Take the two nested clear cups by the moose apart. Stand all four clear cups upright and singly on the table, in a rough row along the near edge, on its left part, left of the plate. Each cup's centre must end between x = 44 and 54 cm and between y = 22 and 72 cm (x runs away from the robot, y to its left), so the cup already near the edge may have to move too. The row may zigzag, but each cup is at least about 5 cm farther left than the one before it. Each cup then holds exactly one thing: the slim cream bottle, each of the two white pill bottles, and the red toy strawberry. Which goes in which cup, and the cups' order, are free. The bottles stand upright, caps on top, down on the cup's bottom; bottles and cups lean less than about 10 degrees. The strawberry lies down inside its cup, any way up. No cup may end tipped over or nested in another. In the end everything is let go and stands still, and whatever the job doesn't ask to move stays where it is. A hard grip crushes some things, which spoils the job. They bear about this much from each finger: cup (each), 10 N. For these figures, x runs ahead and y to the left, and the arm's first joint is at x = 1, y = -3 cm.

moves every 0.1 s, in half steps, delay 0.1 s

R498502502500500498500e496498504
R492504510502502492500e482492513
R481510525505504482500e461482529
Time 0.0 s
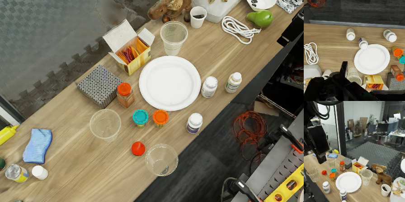C566 R581646358488599501435492425081e651562256

R465518539509506472500e434474550
R446528558513506462500e404466573
R422540569515506458500e377466598
R396558575515504454500e356470621
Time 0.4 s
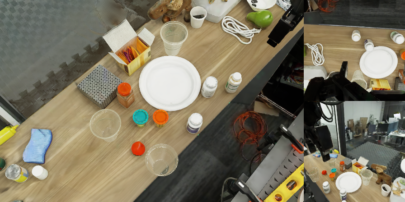C566 R576649361500600505433504426081e644560261

R368580572517502455500e340482639
R338604563515500462500e333500655
R311626546513496470500e329522666
R289646521511494478500e333546671
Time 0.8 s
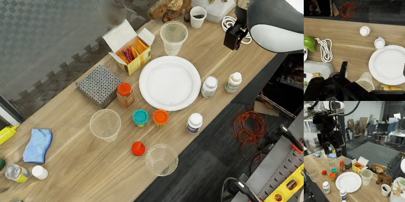C566 R558660367521597514437524426081e624557277

R274658493508492488500e341568673
R332616495504496496500e388558628
R327616475498498506500e400574625
R319616456496500512500e408586623
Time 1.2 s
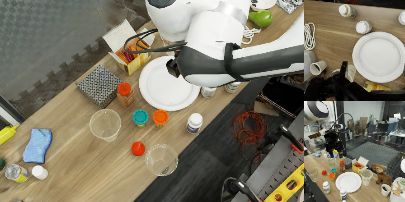C566 R529682362527594519443532424081e604564297

R296620426493502520500e408604627
R285622399487506526500e410620627
R290610393481512531500e420628621
R309588400477516533500e433628608
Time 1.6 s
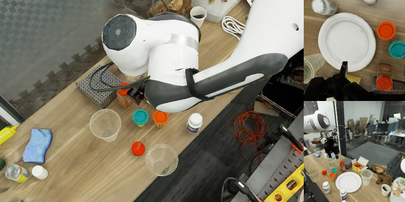C566 R502699348519597516441524423081e591576312

R333564417477520531500e449620594
R360542436477520527500e462608577
R391526455481518523500e474588559
R421514474487514516500e483564543
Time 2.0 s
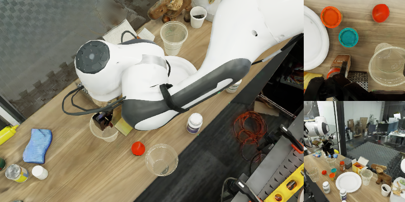C566 R479709333506600505434508426081e584590324

R452506492492510510500e491542526
R470500501496506506500
R482498505498504504500
R488496506
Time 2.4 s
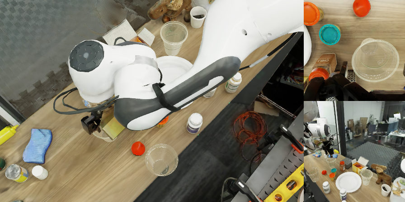C566 R473710330501600500430501428081e582597328

R490496506
R490496506
R492498504
R496500502
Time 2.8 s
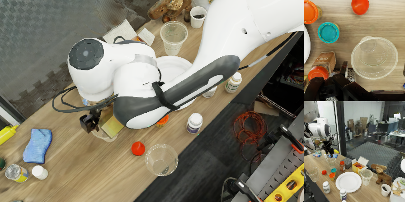C566 R472710330500600500430500429081e582597328

hold
hold
hold
hold
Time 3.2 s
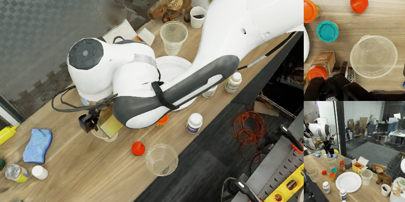C566 R471710331500600499430499429081e582598328

hold
R490502502500500500477
R478506505502500500477
R478528503502500498480
R482550501500500498488
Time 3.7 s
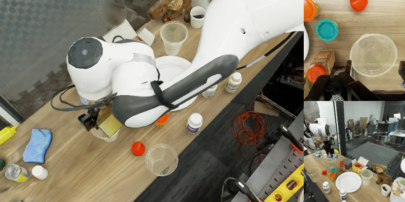C566 R470710331499600500429499429066e581599329

R488566498
R492574500
R490570502
R488562502
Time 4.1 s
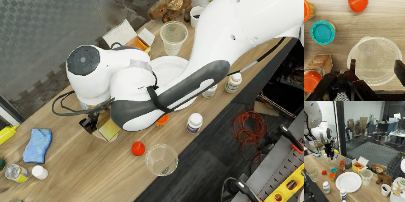C566 R470718331501600498429500429058e579604330

R486548504
R486538504
R486532504
R488530504
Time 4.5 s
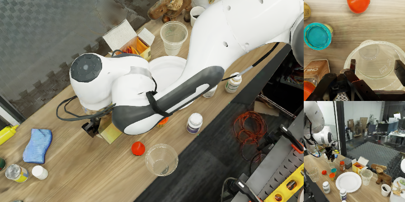C566 R470726331502600498429500429058e577608331

R490522502
R492518502
R494516502
R494514502
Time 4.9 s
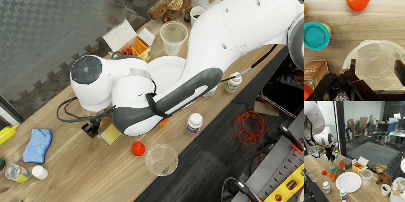C566 R469727331501600498429499429058e576609331

R494514502
R496512502
R500508500
R502506500
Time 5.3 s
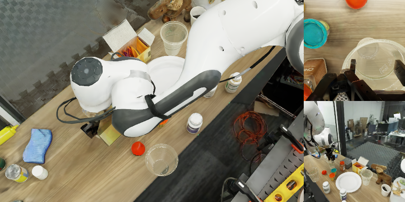C566 R468728331500600499429499429058e575610330

R504506500
R504504498
R506504498
R506508498
R506510498
R506510498
R506510498
R506510498
R506510498
R506510498
R506510498
R504502498
R504494498
R504492498
R506490498
R506488498
R506486498
R506482498
R506478498
R506478498
R506478498
R506478498
R506478498
R506480498
R508484496
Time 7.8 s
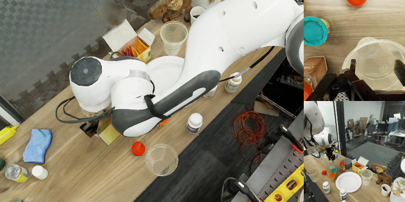C566 R467727332499600500429500429058e575609330

R510490494
R512496494
R510500496
R506502498
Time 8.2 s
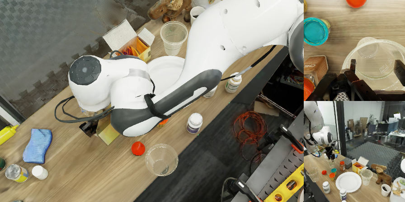C566 R468725331500600500429500429058e576608329

hold
hold
hold
hold
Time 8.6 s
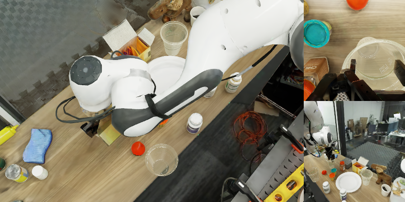C566 R469726331500600500429500429058e576607329

hold
R502472496
R504442494
R495430464
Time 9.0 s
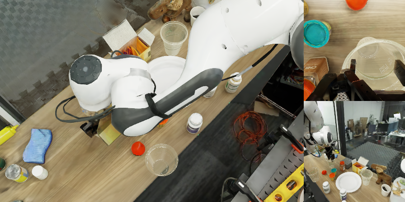C566 R468724330500600499429499430058e576607329

R486428434
R473452401
R460476379
R452494367
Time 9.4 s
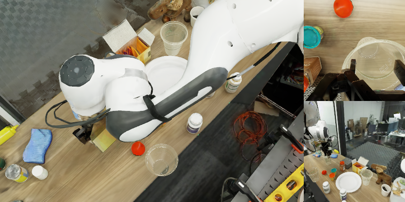C566 R466715320500600498430498428058e576602326

R446502366506504500500
R442504372504504500500
R436504380504504500500
R437522396504506500500
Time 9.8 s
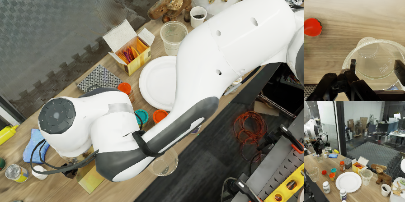C566 R460713297500600498431499427058e569602318

R437540410502506500500
R450544444502506500500
R459538475502506500500
R468530499502506502500
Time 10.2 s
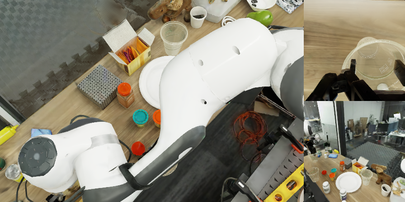C566 R455715282501600499432500427058e563605311

R472520511502506502500
R476516513504506502500
R478516509504506502500
R480516507504504502500
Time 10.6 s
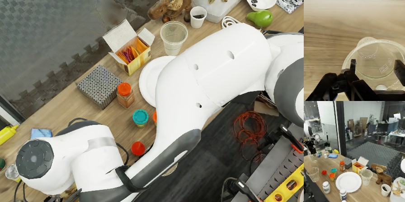C566 R454716282501600498431500428058e561607311

R480516507504504502500
R482514505
R486510504
R490506502
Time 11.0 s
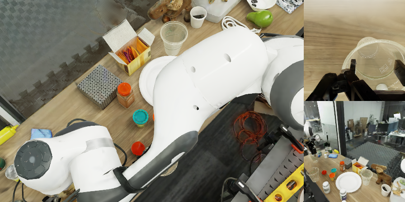C566 R452718282501600499430500429058e560608310

R496502502
hold
R502496502
R502496502
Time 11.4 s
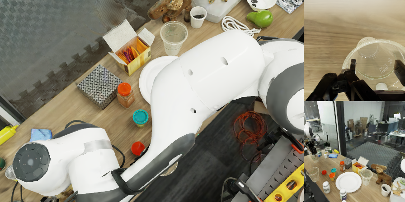C566 R451719282500600500429500429058e559610309

R502498502
R504498500
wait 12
R502496502
R498520502
R496546500
R496552500
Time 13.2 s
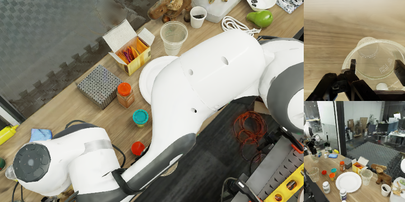C566 R451719283501600501430501429058e560609309

R494552496
R488544492
R486534490
R484528491
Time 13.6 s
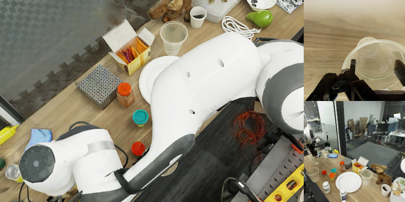C566 R453724283502600501430502429058e559611310

R482524493
R482522493
R482520491
R482520491
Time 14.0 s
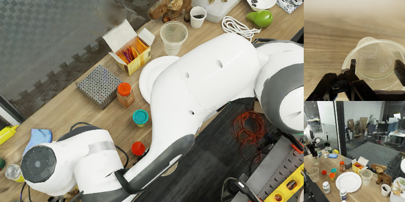C566 R453725283502600501430502429058e559612310

R482518491
R484516493
R486512496
R488506500500502502488
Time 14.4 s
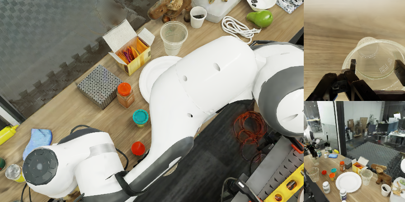C566 R452727282501600500430501429058e558613310

R492500502500502500488
R496498502500500500490
hold
hold
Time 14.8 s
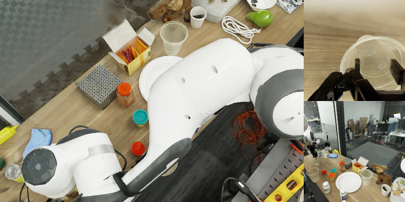C566 R451727282500600500429500429046e558614309

R500500500
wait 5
R502468502
R502438502
R530414509
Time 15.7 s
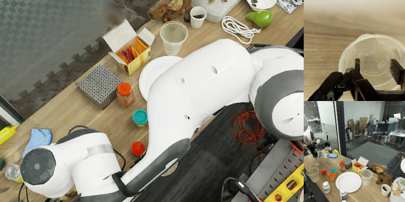C566 R450727283500600500429500430045e558614309

R561400516
R609416531
R647438541
R674462547498500496513
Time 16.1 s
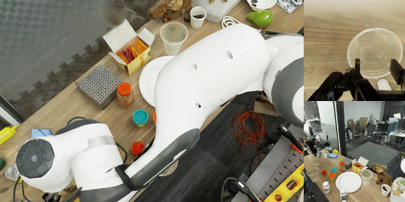C566 R453716285499600501429500429045e563606312

R683476544498500498513
R687484540498502498510
R687486538
R685486536
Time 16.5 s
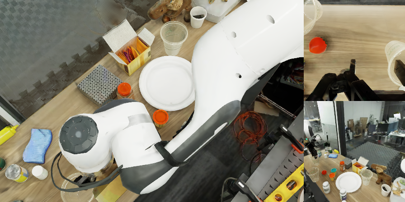C566 R473713294500600500430500429058e577594320

R683486536
R679488534
R675492534
R635492520
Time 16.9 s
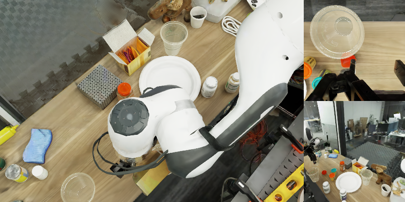C566 R495713301500600499429499430058e591583323

R596492509
R562492496
R542492491
R532492489
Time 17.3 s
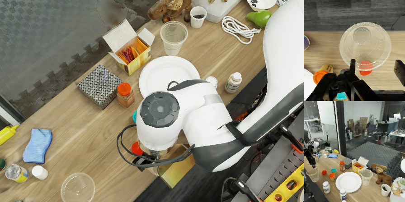C566 R505713304500600500429500430058e599578321

R530492491
R528492491
R526494491
R524494495
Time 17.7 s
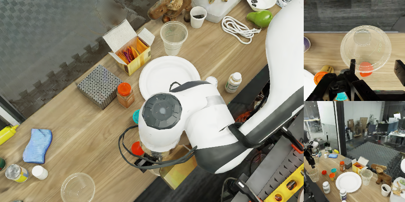C566 R507712303500600500429500430058e600577320

R518496497
R510496500
hold
hold
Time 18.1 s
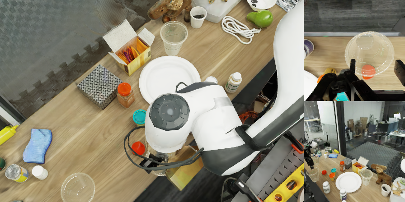C566 R510712303500600500429500430058e602574318

R494500498
R494502498
R496502498
R496502498
R496502498
R496502498
R496502498
R496502498
R496502498
R496502498
R496502500
R496502500
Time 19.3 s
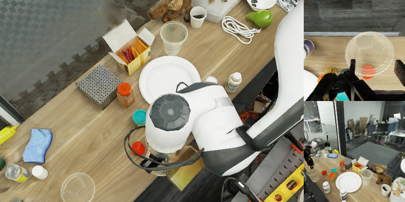C566 R510711303500600500429500430058e602574318

hold
hold
hold
hold
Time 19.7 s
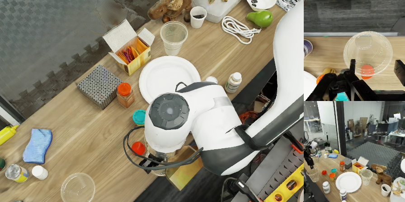C566 R509712302500600500429500430058e602575318

hold
R504526506
R508550510
R506570510
R502578504
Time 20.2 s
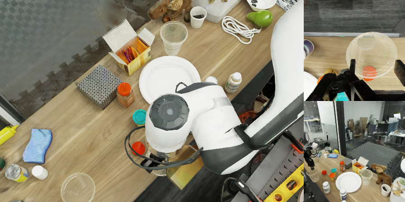C566 R511715304501600500430501429058e600576319

R496568498
R492556494
R490544494
R490538496
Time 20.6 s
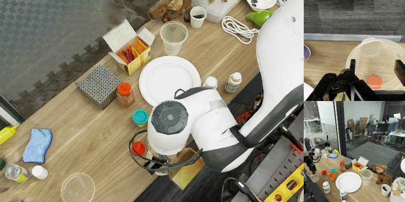C566 R512725304502600499431501428058e596581323

R492526496
R492516496
R494510498
R496508498
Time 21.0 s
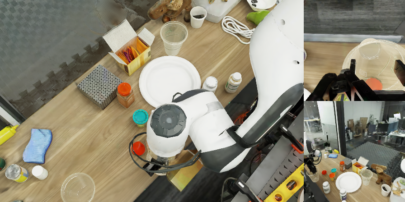C566 R511728304501600499431501428058e594583324

R498508498
R498508498
R500506498
R502506498
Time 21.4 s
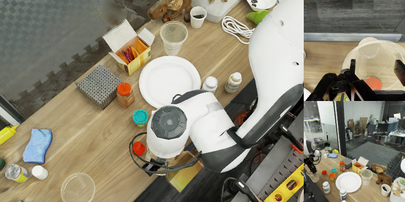C566 R511728304500600500429500429058e593584324

R502506498
R502508498
R502510498
R502510498
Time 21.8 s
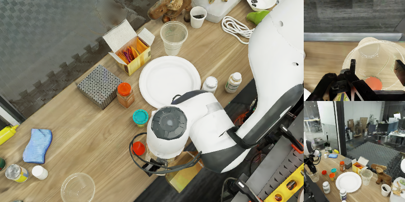C566 R510728304500600501429500429058e593584324

R504508498
R504508498
R504508498
R504508498
R504508498
R504502498
R504494498
R504492498
R504490498
R504488498
R504486498
R506482498
R506478498
R506478498
R506480500
R506480500
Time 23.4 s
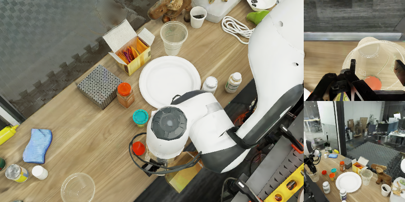C566 R510728304500600501429500429058e593584324

R508480500
R506480498
R506480498
R508484500
R512488504
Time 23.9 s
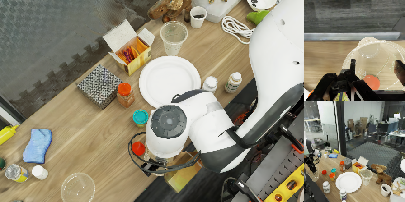C566 R509727303499600500428499430058e594583324

R514492504
R510496504
R506498502
hold
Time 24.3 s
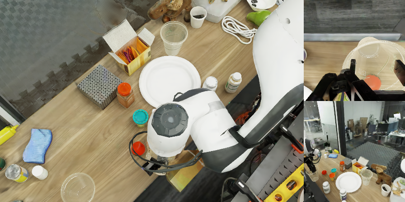C566 R511725304500600500429500430058e595582324

hold
hold
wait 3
R500472498
R502442496
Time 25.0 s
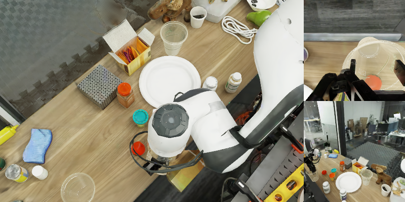C566 R511725304500600500429500429058e595581323

R475430479
R451430466
R420454449
R392476435
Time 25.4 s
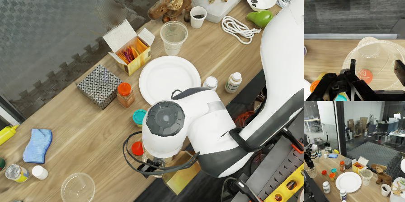C566 R507716299500600499429500429058e596578320

R374494430
R364506424
R372532432
R384552442496506498500
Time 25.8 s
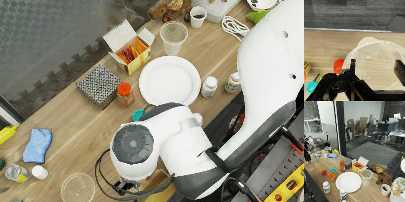C566 R491711288499600502432501427058e587581316

R417554467496506498500
R444550486496506498500
R464538501498506500500
R472530509500506500500
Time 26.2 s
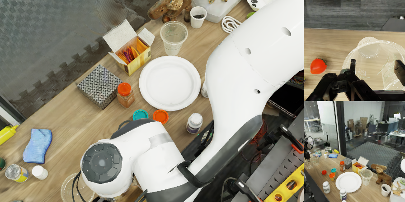C566 R481715281500600500432500427058e578588315

R478524511502506500500
R480522511
R482520509
R484520509
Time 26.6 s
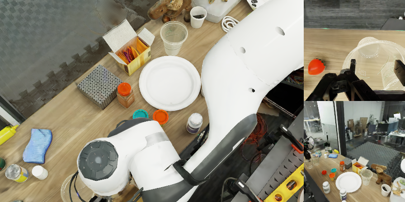C566 R480715281501600499431500428058e577590316

R486522508
R486522508
R486520506
R490514502
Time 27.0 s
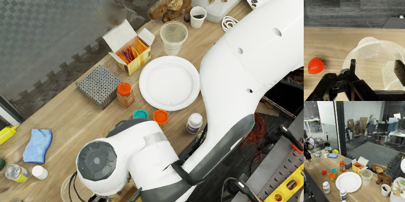C566 R480716282501600500431500428058e576591316

R494508500
hold
hold
R500496502
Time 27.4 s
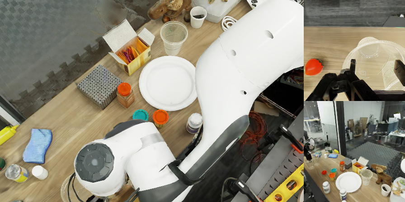C566 R478719282501600500430500429058e574593317

R502496502
R502496502
R502496500
R502496500
R504496500
R504496500
R504496502
R504496502
R504496502
R504496500
R504498500
R504498500
R504500498
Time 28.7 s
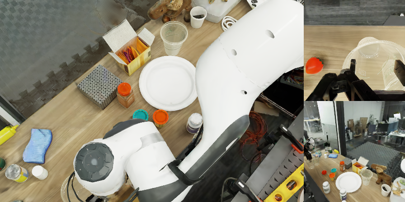C566 R478718282500600500430501429058e575593316

hold
hold
R500524498
R496546498
R496552498
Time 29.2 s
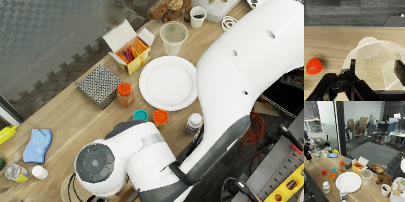C566 R479719282501600501430501429058e574593316

R494552496
R488542492
R484534495496502504500
R482528495496502506500
